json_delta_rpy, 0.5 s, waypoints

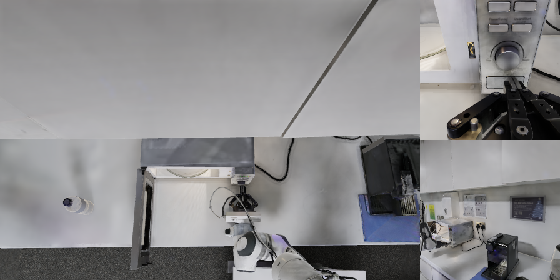R 491 273 55, 95 2 -30, 2 -100 1, 0. Camera 270 402 1532, 28 1 -96, 3 -100 0

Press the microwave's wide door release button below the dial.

{"arm": {"position": {"x": 9.2, "y": 6.8, "z": -8.7}, "rotation": {"roll": 0.8, "pitch": 0.8, "yaw": -0.2}}}
